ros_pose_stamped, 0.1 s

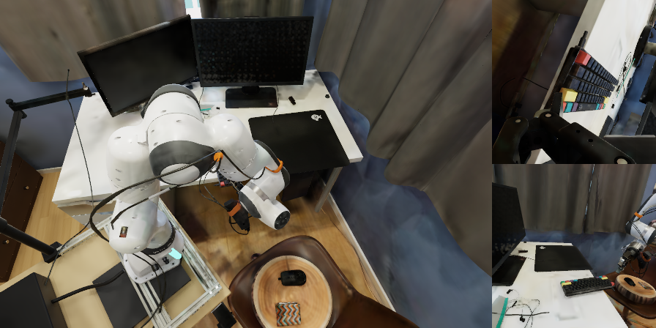R 347 24 95, 7 85 -52, -16 52 84, 87. Camera 26 -446 1039, 37 44 -81, 77 -64 0
pose: {position: {x: 0.3474, y: 0.0240, z: 0.0947}, orientation: {x: -0.052, y: 0.869, z: 0.487, w: 0.067}}
gripper: {position: 0.0873}

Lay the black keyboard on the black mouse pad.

pose: {position: {x: 0.3588, y: 0.0165, z: 0.0615}, orientation: {x: 0.058, y: 0.779, z: 0.621, w: 0.061}}
gripper: {position: 0.0751}
